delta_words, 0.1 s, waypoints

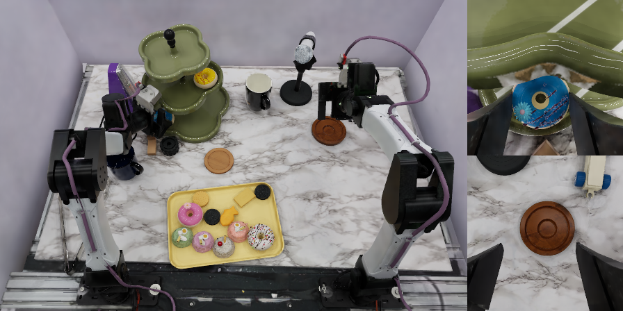R 297 821 640, -3 70 71, 100 0 5, 86. L -225 908 681, 57 36 74, 79 1 -61, 63. Camera 955, 0 86 51, 100 0 0

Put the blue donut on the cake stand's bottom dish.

R away 1 tipaway 0 L right 1 down 2 near 1 tipnear 1 close 40
